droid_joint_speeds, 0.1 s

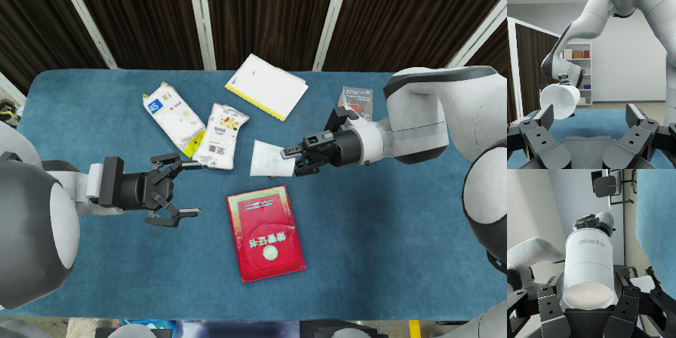R joints -21 27 10 -128 63 76 -103, 399 -82 231, -30 95 10, -15 6 -99, 58. L joints -33 17 51 -154 -81 66 123, 332 93 248, 4 -99 13, -100 -4 -1, 85. Camera 135 -15 873, 36 0 -93, 2 -100 1

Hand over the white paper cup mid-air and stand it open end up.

[-0.04, 0.23, 0.16, 0.03, -0.04, -0.40, -0.49, 0.32, 0.39, 0.74, -0.64, 0.25, -0.28, -0.85, 0.41, 0.00]
